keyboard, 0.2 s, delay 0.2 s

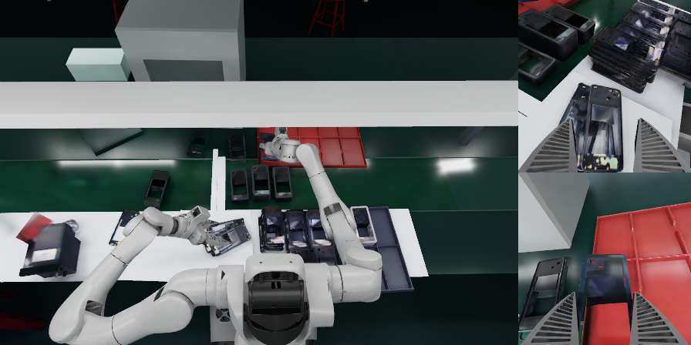R 64 1193 904, -19 75 63, 98 20 5, 76. L -136 1178 457, 59 79 19, 49 -15 -86, 90. Camera 1279, 1 85 53, 100 -1 0

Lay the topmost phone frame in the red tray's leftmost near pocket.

R> f9 w2 k1 e1 l3 x11 L> f6 s2 i1 e1 j3
